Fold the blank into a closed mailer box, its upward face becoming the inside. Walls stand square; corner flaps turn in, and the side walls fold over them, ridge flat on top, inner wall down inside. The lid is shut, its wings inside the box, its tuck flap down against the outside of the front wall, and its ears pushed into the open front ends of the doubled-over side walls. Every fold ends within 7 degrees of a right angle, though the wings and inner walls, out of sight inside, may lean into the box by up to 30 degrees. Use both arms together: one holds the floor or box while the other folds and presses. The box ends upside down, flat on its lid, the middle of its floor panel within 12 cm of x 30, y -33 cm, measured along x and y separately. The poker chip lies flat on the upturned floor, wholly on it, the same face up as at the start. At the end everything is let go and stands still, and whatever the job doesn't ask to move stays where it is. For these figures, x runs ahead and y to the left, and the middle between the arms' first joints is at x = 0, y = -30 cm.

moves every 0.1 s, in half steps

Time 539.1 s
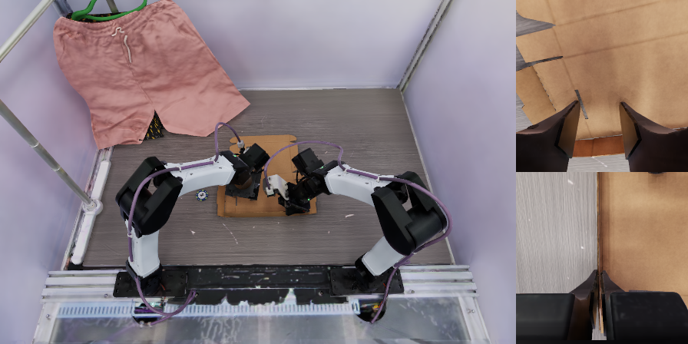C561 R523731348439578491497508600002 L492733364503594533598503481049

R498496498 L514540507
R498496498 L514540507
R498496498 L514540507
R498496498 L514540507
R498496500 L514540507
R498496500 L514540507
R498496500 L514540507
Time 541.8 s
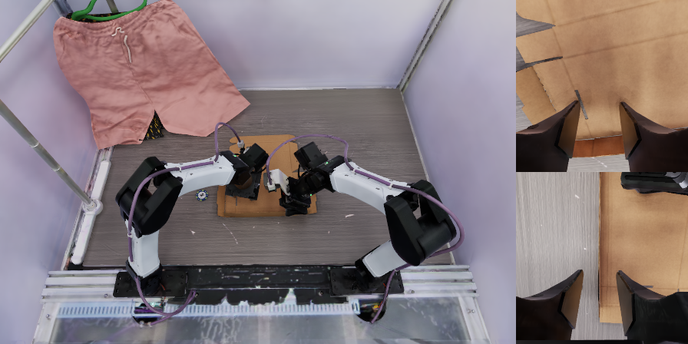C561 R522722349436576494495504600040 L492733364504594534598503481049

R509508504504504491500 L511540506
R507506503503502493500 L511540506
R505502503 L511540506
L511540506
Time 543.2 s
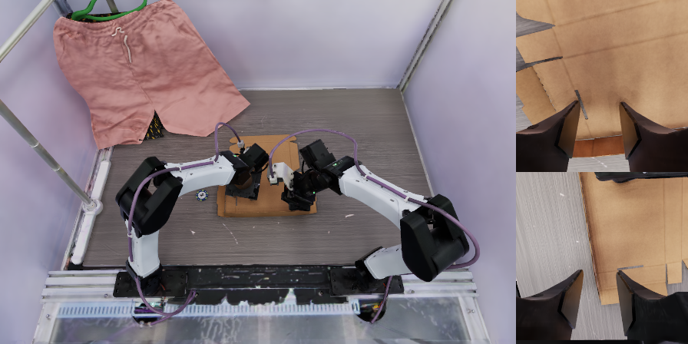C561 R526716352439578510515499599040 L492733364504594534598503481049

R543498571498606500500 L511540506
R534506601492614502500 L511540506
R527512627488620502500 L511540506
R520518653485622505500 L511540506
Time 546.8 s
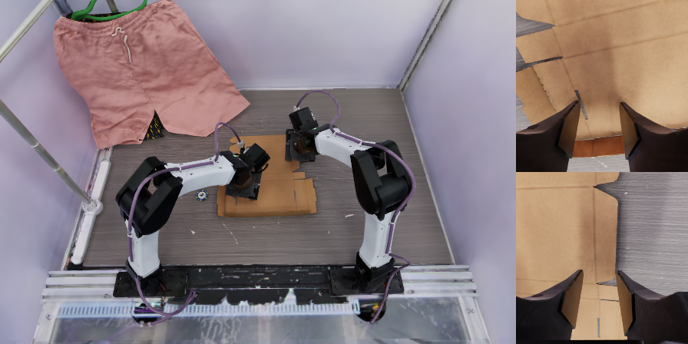C561 R535729397488586549599512503040 L492733364504594534598503481049

R504522509 L511540506
R502520508 L511540506
R500520508 L511540506
R500520508 L511540506
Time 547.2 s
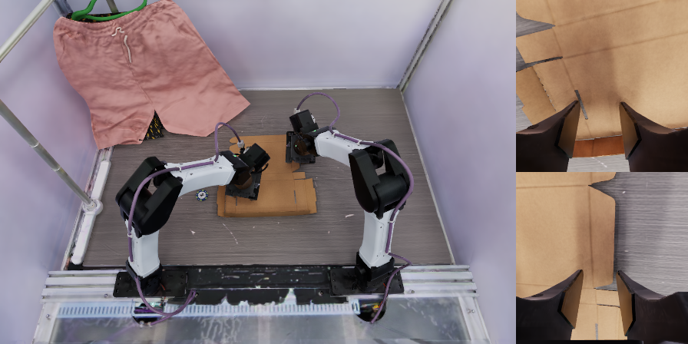C561 R535732397488586549599512503040 L492733364504594534598503481049

R500518508 L511540506
R500516508 L511540506
R502510508 L511540506
R502508508 L511540506
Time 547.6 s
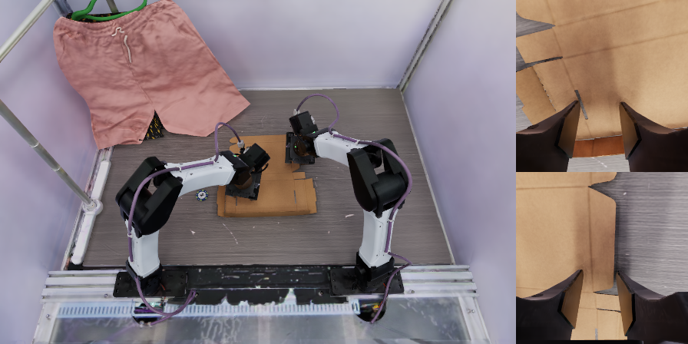C561 R535733398488586550599512503040 L492733364504594534598503481049

R501508506 L511540506
R501508504 L511540506
R503508504 L511540506
R502508502 L511540506
R502508502 L511540506
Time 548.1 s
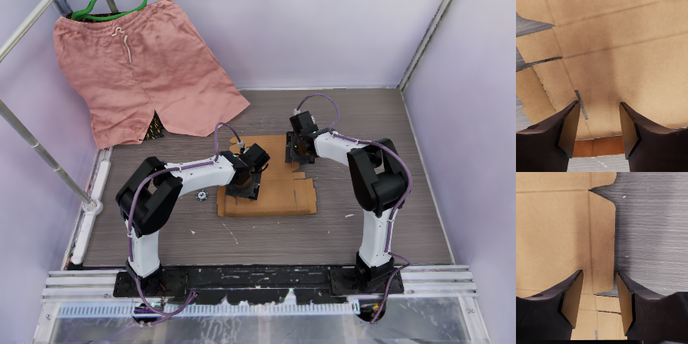C561 R535733399488585551599512503040 L492733364504594534598503481049

R502508500 L511540506
R502508498 L511540506
R501508496 L511540506
R499502496 L511540506
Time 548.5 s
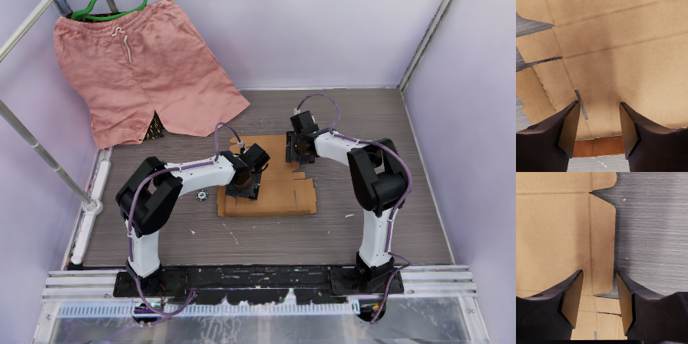C561 R535733399487585551599513504040 L492733364504594534598503481049

R497494494 L511540506
R491494496 L511540506
R485494495 L511540506
R485494495 L511540506
R483494495 L511540506
R481494496 L511540506
R481494496 L511540506
R481494496 L511540506
R483492495 L511540506
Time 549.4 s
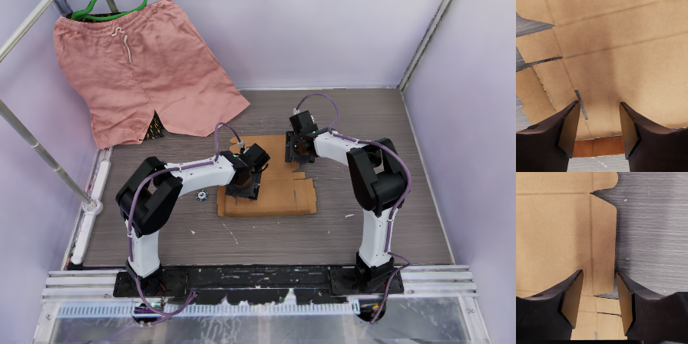C561 R535733399488585551599512504040 L492733364504594534598503481049

R483492495 L511540506
R483494495 L511540506
R483494495 L511540506
R485494495 L511540506
R489494496 L511540506
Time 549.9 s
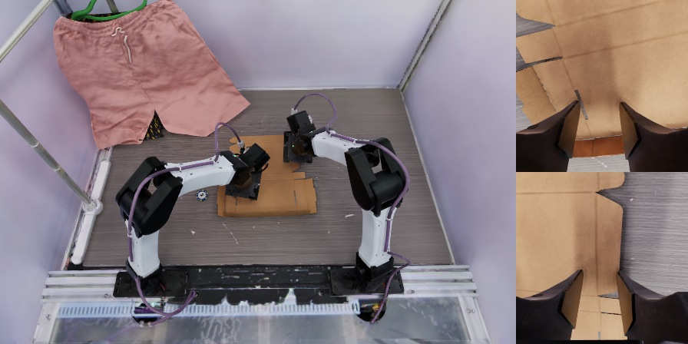C561 R533733399488585551599512504040 L492733364504594534598503481049

R493494497 L511540506
R495494497 L511540506
R496492499 L511540506
R498492500 L511540506
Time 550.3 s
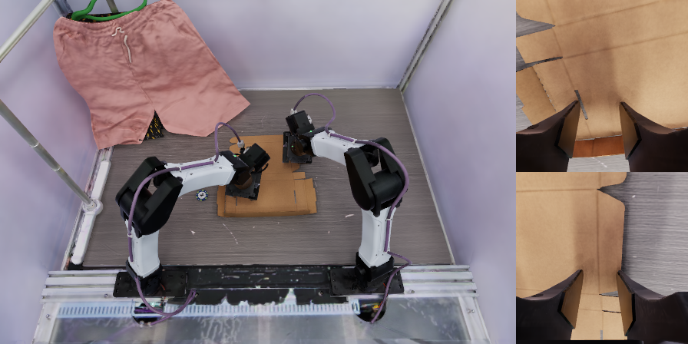C561 R533733398488586549599512503040 L492733364504594534598503481049

R498494502 L511540506
R498494502 L511540506
R499494504 L511540506
R499494504 L511540506
R499494504 L511540506
R499494504 L511540506
R499494504 L511540506
R499494504 L511540506
R499494504 L511540506
R499494504 L511540506
R499494504 L511540506
R499494504 L511540506
R499494504 L511540506
R496494503 L511540506
R494492503 L511540506
R494490503503498504500 L511540506
R494486503503498506500 L511540506
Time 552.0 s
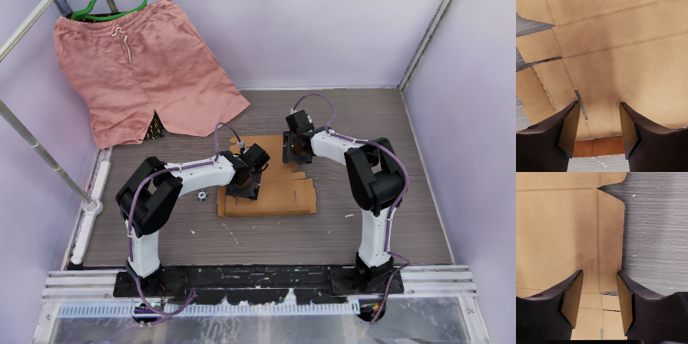C561 R532733398488586549599512503040 L492733364504594534598503481049

R494482503502498510500 L511540506
R494478503502500512500 L511540506
R490474502503500516500 L511540506
R486470501502498520500 L511540506
R484472501502498518500 L511540506
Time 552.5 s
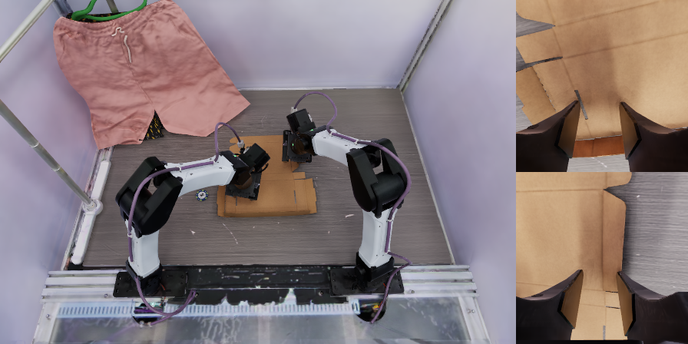C561 R531731398484586549599516505040 L492733364504594534598503481049

R482478502502500518500 L511540506
R486484503502502508500 L511540506
R487486505504504499500 L511540506
R485488507504504489500 L511540506
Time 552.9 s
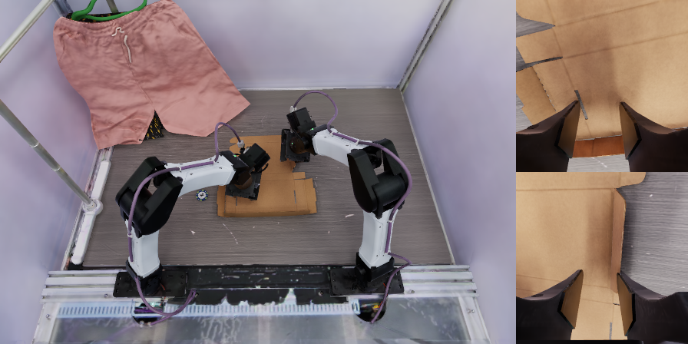C561 R528729398480585549598520505040 L492733364504594534598503481049

R485494505504504481500 L511540506
R500506500502504477500 L511540506
R520522496499506474500 L511540506
R540536494495508473500 L511540506
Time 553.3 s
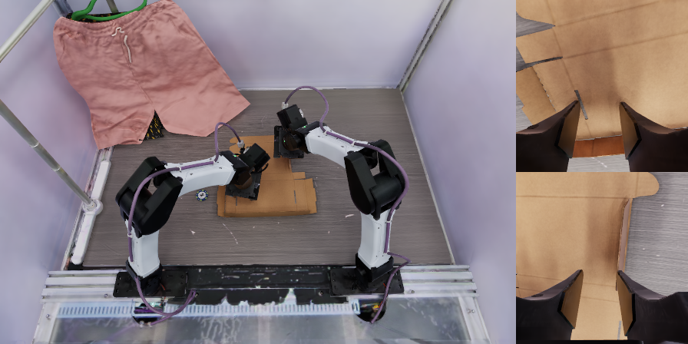C561 R525726399484584552599514507040 L492733364504594534598503481049

R544536495495508473500 L511540506
R536528499498506478500 L511540506
R533524500497504476500 L511540506
R531524500499502474500 L511540506
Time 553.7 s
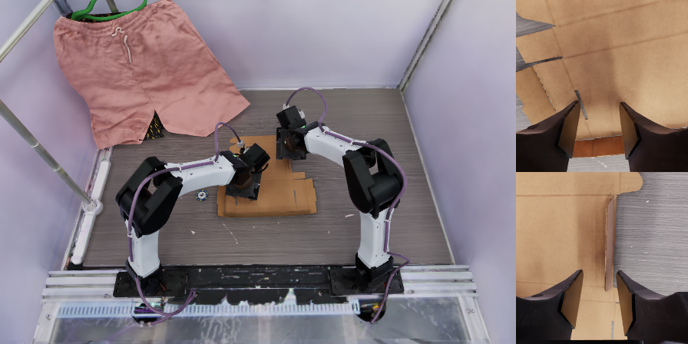C561 R528727399491585551600508504040 L492733364504594534598503481049

R526524499497502476500 L511540506
R522524496498500480500 L511540506
R522522496497500484500 L511540506
R520520496498500488500 L511540506
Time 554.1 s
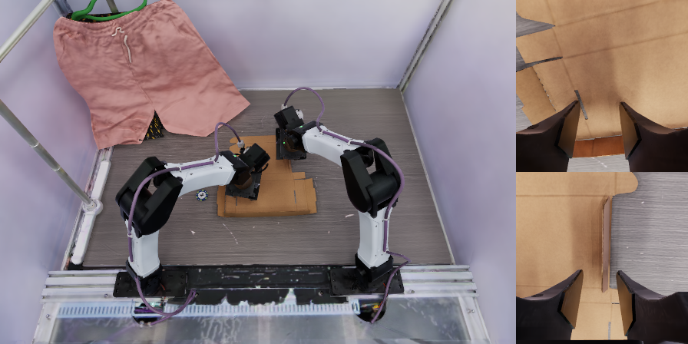C561 R529728399495586552600503505040 L492733364504594534598503481049

R518520497498502488500 L511540506
R518520497498502488500 L511540506
R516518497498502490500 L511540506
R511514496496500493500 L511540506
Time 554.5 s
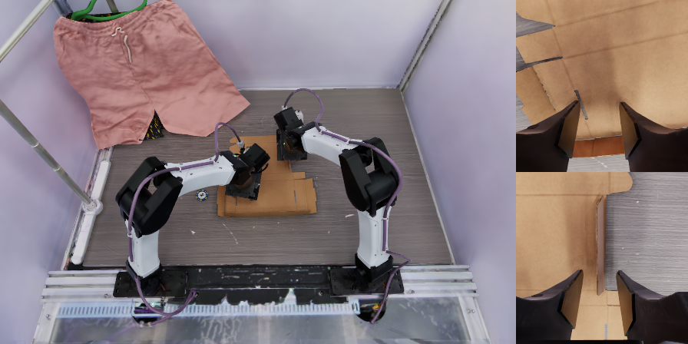C561 R530729399498586551600499504040 L492733364504594534598503481049

R507508496 L511540506
R504504497 L511540506
L511540506
L511540506
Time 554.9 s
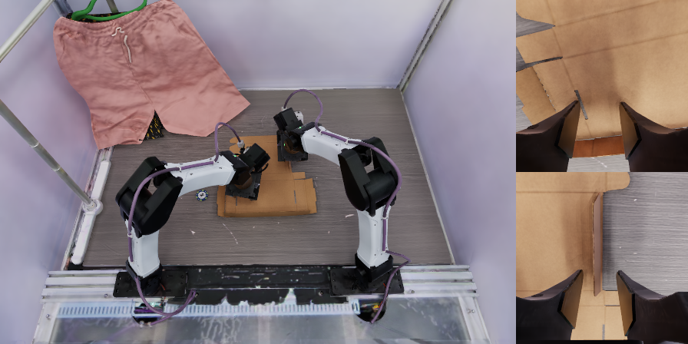C561 R531730399500586551600498504040 L492733364504594534598503481049

L511540506
R498500500500500502460 L511540506
R498500500500500502460 L511540506
R500500500500500502475 L511540506
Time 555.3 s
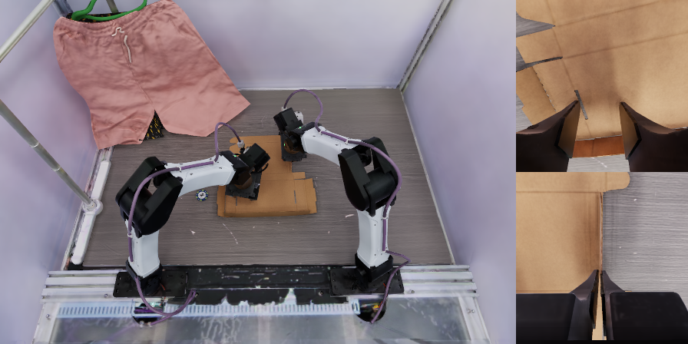C561 R531730399500586551600498504001 L492733364504594534598503481049

L511540506
L511540506
L511540506
L511540506
L511540506
L511540506
L511540506
L511540506
L511540506
L511540506
L511540506
L511540506
L511540506
L511540506
L511540506
L511540506
L511540506
L511540506
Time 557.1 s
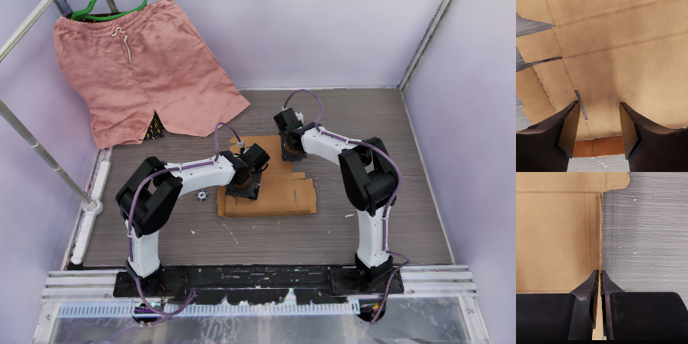C561 R531730399500586551600498504001 L492733364504594534598503481049

R497488496500500498500 L511540506
R497478494499500494500 L511540506
R497468486500500492500 L511540506
R498456478500500488500 L511540506
R498452470499500486500 L511540506
R498450468500500488500 L511540506
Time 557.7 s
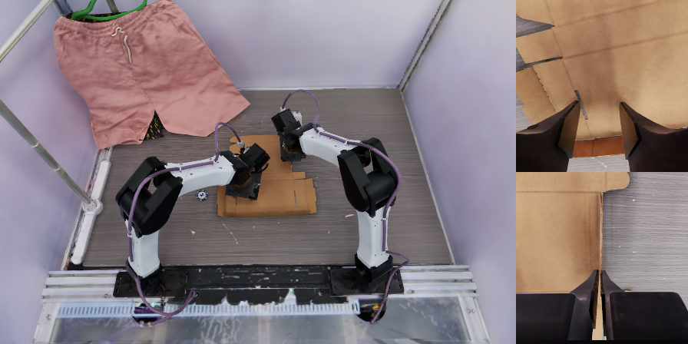C561 R531729398503585553600494504001 L492733364504594534598503481049

R497452464498500488500 L511540506
R498458460496500491500 L511540506
R499468462494500491500 L511540506
R498476460492500491500 L511540506
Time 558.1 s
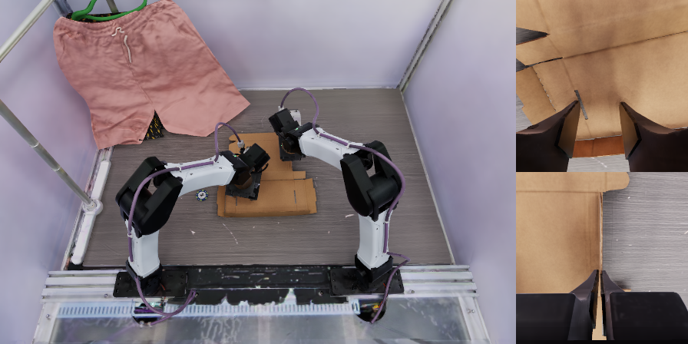C561 R531725397506583555600491504001 L492733364504594534598503481049

R498480458492500491500 L511540506
R498484458491500494500 L511540506
R498486460491500494500 L511540506
R499488464489500496500 L511540506
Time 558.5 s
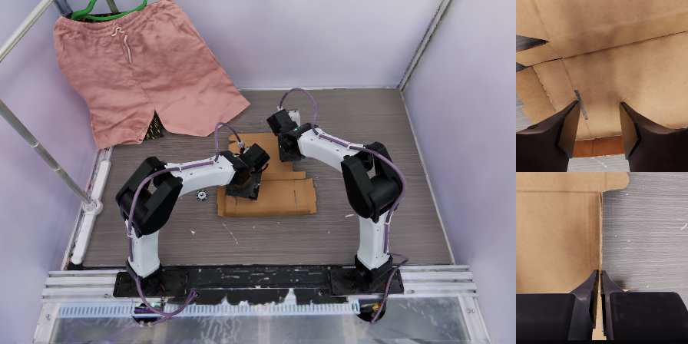C561 R531724396507583555599489503001 L492733364504594534598503481049

R499490465491500496500 L511540506
R498492468489500498500 L511540506
R498492468489500498500 L511540506
R500494469491500498500 L511540506
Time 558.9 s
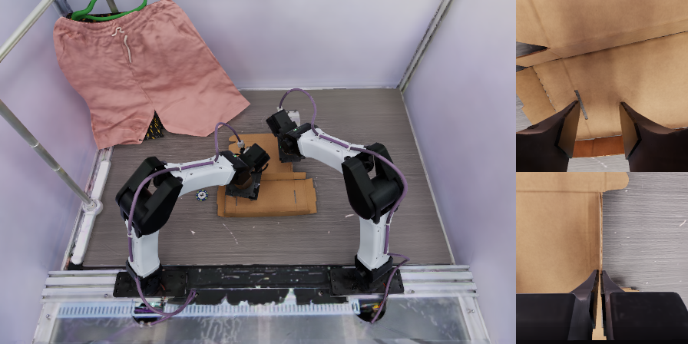C561 R531723394508583554599488503001 L492733364504594534598503481049

R499496476491500498500 L511540506
R501500485493500497500 L511540506
R501500494 L511540506
L511540506
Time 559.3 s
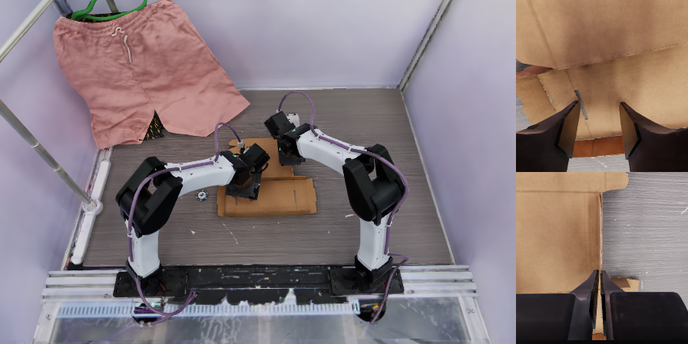C561 R531723390509585551599487504001 L492733364504594534598503481049

R500498508 L511540506
R498498511 L511540506
R498498513 L511540506
R498496513 L511540506
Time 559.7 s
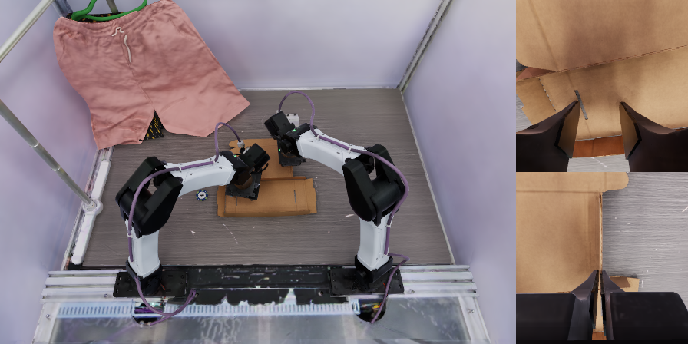C561 R531723390509586550599487504001 L492733364504594534598503481049

R498498513 L511540506
R500498510 L511540506
R500498508 L511540506
R500498508 L511540506
R500498508 L511540506
R500498508 L511540506
R497498507 L511540506
R497498507 L511540506
R497498507 L511540506
R499498506 L511540506
R497498507 L511540506
R498498509 L511540506
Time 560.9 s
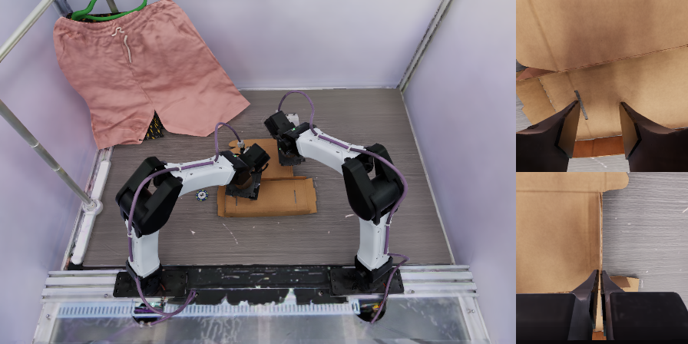C561 R531723390509586550599487504001 L492733364504594534598503481049

R497500515 L511540506
R498500513 L511540506
R496500511 L511540504
R497500507 L511540504
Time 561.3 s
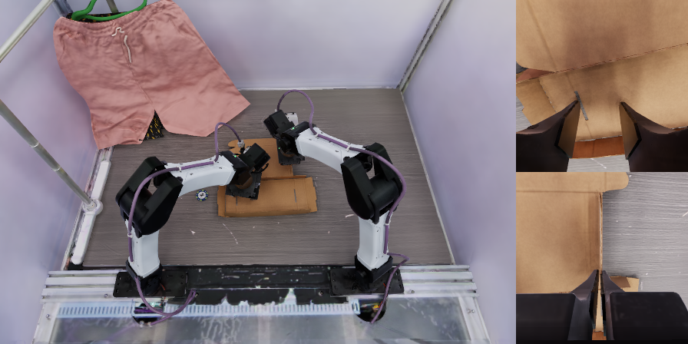C561 R531723391509586550599486506001 L492733364504594534598503481049

R497500507 L509540504
R499500506 L509540502
R499500504 L511540502
R499500504 L509540502
R499500504 L509540502
R499500504 L509540502
R499500504 L509540502
R499500504 L509540502
R499500504 L509540502
R499500504 L509540502
R499500504 L509540502
R499500504 L509540502
R499500504 L509540502
L509540502
L509540502
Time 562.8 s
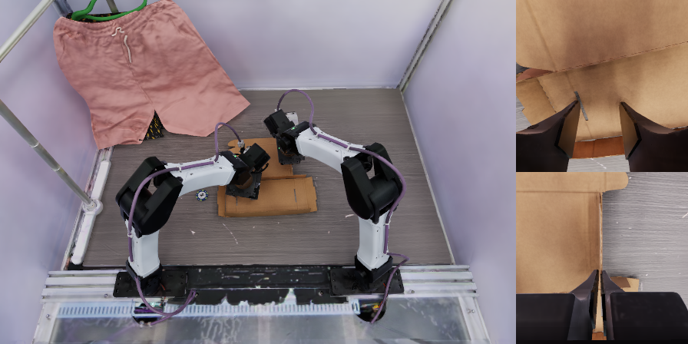C561 R531723391509586550599486506002 L492733365504594534598503481049

L509540502
L509540502
L509540502
L509540502
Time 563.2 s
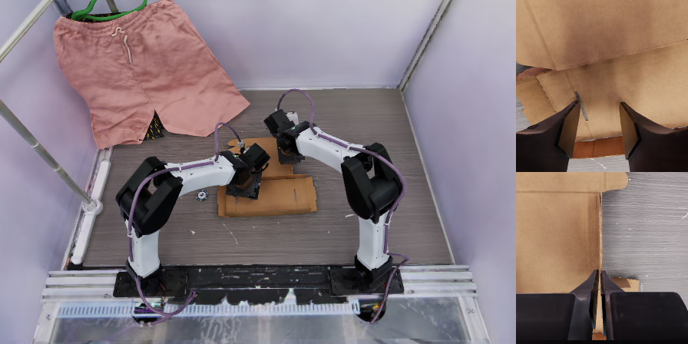C561 R531723392509586551599487505001 L492733365504594534598503481049

L509540502
R499500504 L509540502
R500498510 L509540502
R500498510 L509540502
R500498508 L509540502
R499498504 L509540502
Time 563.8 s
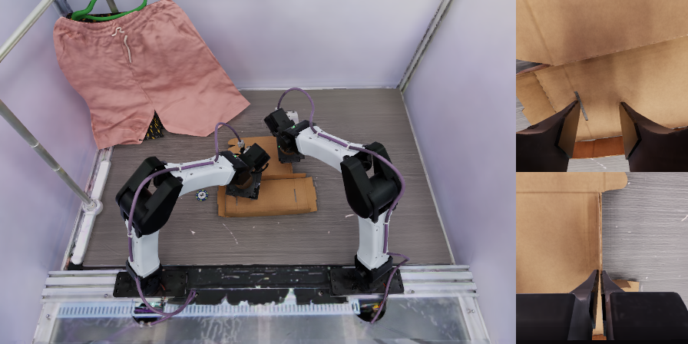C561 R530723393509586551599487505001 L492733365504594534598503481049

L509540502
L509540502
L509540502
L509540502
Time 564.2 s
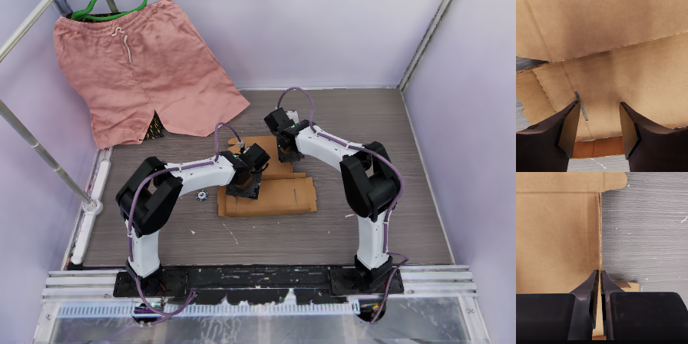C561 R530723393509585551599487504001 L492733365504594534598503481049

R499498496 L509540502
R501498496 L509540502
L509540502
L509540502
L509540502
L509540502
L509540502
L509540502
L509540502
L509540502
L509540502
L509540502
L509540502
L509540502
L509540502
L509540502
R501494496500498502514 L509540502
R501488496500498502514 L509540502
R504470487504498509512 L509540502
